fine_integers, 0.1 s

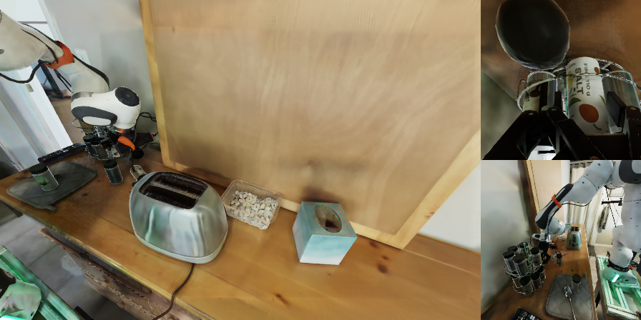R 516 233 68, 7 63 -77, -99 12 0, 54. Camera 107 -561 542, 74 34 -58, 46 -89 7
51572,23255,6815,-17047,19165,6107,5367

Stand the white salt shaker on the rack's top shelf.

51572,23255,6815,-17047,19165,6107,1413
